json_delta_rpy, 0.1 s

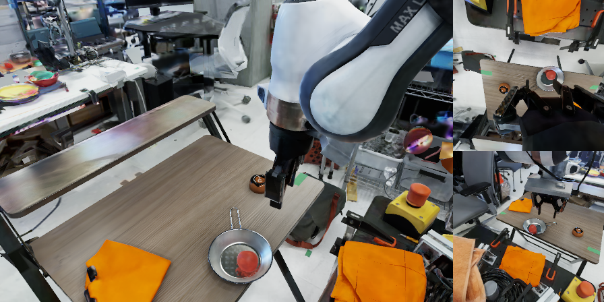R 469 2 168, 3 -4 -100, -19 98 -5, 65. Camera 271 405 562, 53 -63 -56, -77 -64 0

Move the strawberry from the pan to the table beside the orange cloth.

{"arm": {"position": {"x": 0.8, "y": 6.8, "z": -9.4}, "rotation": {"roll": 0.2, "pitch": 0.2, "yaw": 0.1}}}
